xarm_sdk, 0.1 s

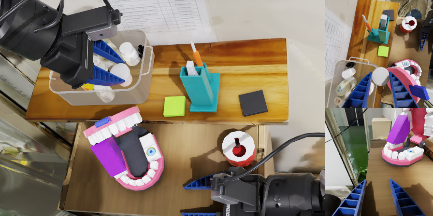R 306 -14 -16, 0 96 -29, 100 0 0, 47. L 493 104 169, 11 -41 -91, -98 -21 -2, 36. Camera 151 -195 717, 42 31 -85, 14 -95 -28
right.set_servo_cartesian([305.8, -14.5, -15.6, -179.9, -72.9, 90.1])
right.set_gripper_position(388)
left.set_servo_cartesian([493.2, 104.2, 169.2, -178.6, -25.1, -78.5])
left.set_gripper_position(301)

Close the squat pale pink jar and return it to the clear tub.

right.set_servo_cartesian([306.0, -14.5, -15.8, -179.9, -72.9, 90.0])
right.set_gripper_position(392)
left.set_servo_cartesian([514.4, 116.4, 153.4, -178.6, -25.2, -71.7])
left.set_gripper_position(0)
